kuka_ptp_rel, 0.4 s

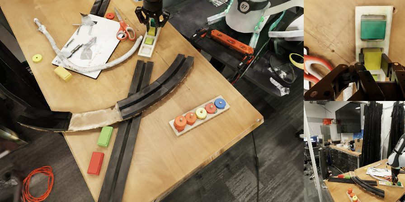R joints -21 7 -11 -155 7 163 -69, 343 -222 27, 0 0 -100, -51 86 0, 27. Camera 800 242 635, -32 -33 -89, -71 70 0

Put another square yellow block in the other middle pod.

PTP_REL {A1 -0.19, A2 0.11, A3 0.25, A4 -0.02, A5 0.09, A6 0.32, A7 -0.09}
GRIP(41.8)
